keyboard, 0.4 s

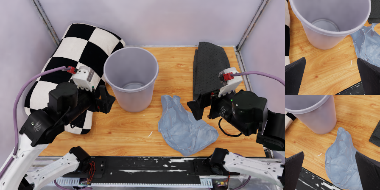R 184 588 321, -46 36 81, 89 18 42, 87. L -165 626 365, 43 41 80, 90 -20 -38, 87. Camera 962, -2 87 50, 100 3 0

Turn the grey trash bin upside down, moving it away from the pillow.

R> a13 f36 w37 i3 q8 j1 L> a13 f24 w21 i6 e9 j6 x28
